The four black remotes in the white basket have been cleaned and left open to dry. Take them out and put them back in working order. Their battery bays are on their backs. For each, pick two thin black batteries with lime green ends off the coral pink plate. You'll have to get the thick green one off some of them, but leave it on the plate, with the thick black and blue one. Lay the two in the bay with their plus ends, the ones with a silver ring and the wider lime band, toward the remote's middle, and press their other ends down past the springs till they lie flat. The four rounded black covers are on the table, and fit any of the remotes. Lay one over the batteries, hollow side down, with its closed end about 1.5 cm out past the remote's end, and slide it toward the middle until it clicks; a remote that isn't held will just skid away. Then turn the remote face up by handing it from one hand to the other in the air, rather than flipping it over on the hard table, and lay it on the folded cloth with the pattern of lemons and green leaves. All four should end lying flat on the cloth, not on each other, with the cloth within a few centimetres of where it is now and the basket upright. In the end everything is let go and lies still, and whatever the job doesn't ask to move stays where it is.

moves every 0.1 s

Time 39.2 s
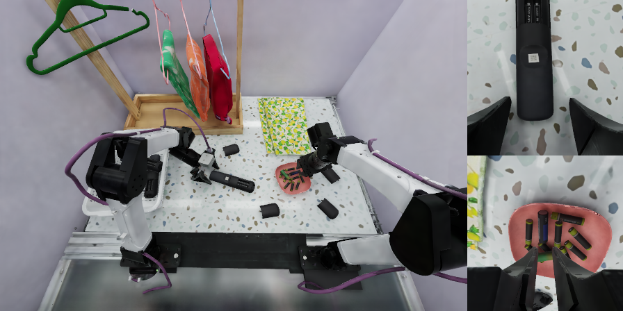C562 R566664321516596521533515407016 L478670318581549468465497406071

L505484506501498493500
L503489503500498495500
L502494500500499497500
L501497500
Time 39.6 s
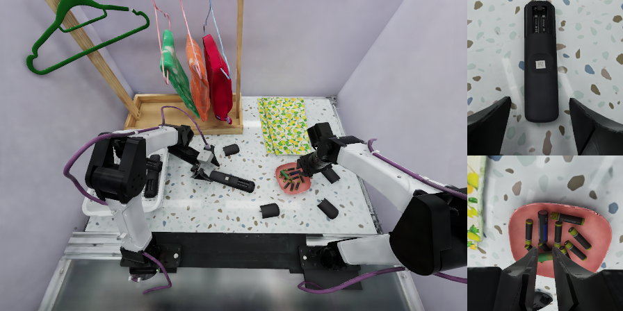C562 R566664321516596521533515407016 L479667320584545470467498406071

L501498499
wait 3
L499504499500499501500
L498508498500497501500
L499512498501497501500
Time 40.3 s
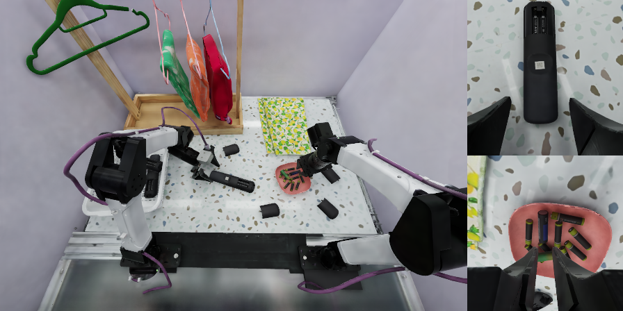C562 R566664321516596521533515407016 L479668319584544470467498406071

L499512499
L500508504502498500500
L500507505
L499509503
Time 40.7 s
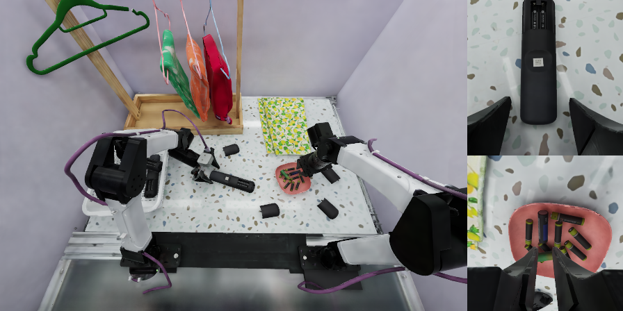C562 R566664321516596521533515407016 L479670319585545471468499405071

L499508502
L499510501
L499513501
L499512500
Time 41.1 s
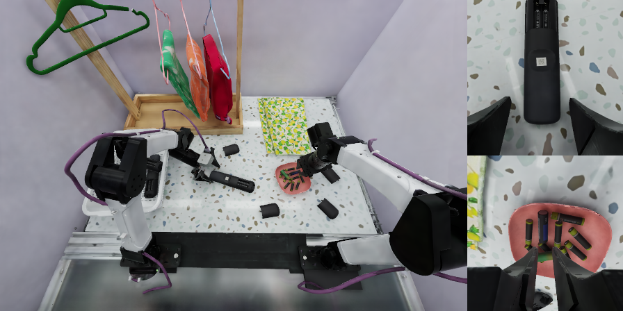C562 R566664321516596521533515407016 L479670320585545472468501405071

L499512499
L499512498
L498512497497499501500
L498512497497499501500
